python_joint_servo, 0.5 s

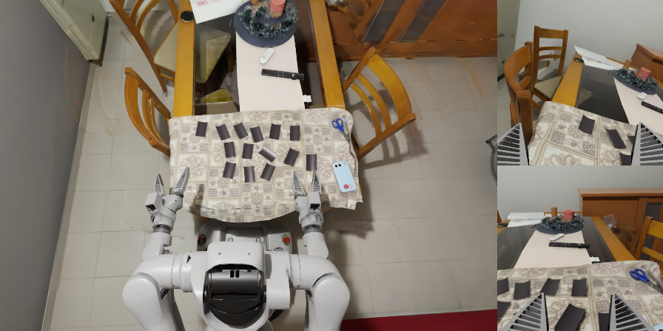R joints -123 4 5 -165 3 -22 5, 355 -249 216, 93 0 -36, -1 -100 -1, 71. L joints 121 -18 -12 -167 -20 29 -12, 355 272 234, 94 1 -34, 12 -94 32, 119. Camera 23 -36 1333, 31 1 -95, 0 -100 -1
right.servo_j([-2.154, 0.063, 0.090, -2.873, 0.047, -0.393, 0.086])
right.gripper.move(0.071)
left.servo_j([2.114, -0.312, -0.213, -2.910, -0.347, 0.507, -0.210])
left.gripper.move(0.119)

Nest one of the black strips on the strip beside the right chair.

right.servo_j([-1.840, -0.008, -0.362, -2.749, -0.226, -0.778, -0.137])
right.gripper.move(0.066)
